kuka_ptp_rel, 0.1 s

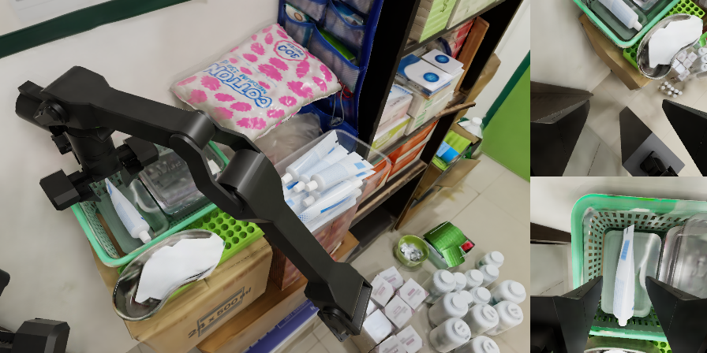R joints 27 128 126 -78 0 24, 420 -16 117, 16 8 -98, 6 -100 -7, 50. L joints -7 64 70 -76 15 35, 212 160 200, 30 -29 -91, -71 -71 0, 86. Camera -60 -5 657, 48 -38 -79, -62 -78 0

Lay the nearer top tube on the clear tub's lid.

R: PTP_REL {A1 0.10, A2 0.13, A3 0.57, A4 -0.45, A5 0.01, A6 0.10}
R: GRIP(49.4)
L: GRIP(85.8)
